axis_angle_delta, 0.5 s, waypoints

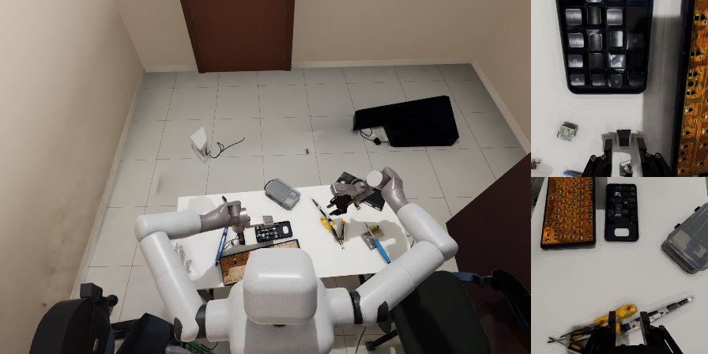R 437 -278 131, -6 61 -79, 100 8 -1, 28. L 378 122 25, 0 0 -100, -99 -12 0, 28. Camera -116 24 1296, 54 -2 -84, -8 -100 -2

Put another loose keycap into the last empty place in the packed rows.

right position: 0.0 0.0 0.0; rotation: -0.34 -0.75 0.57 0.1; gripper: 2.8
left position: 0.0 0.0 -0.9; rotation: 0.11 0.28 -0.95 0.4; gripper: 0.8
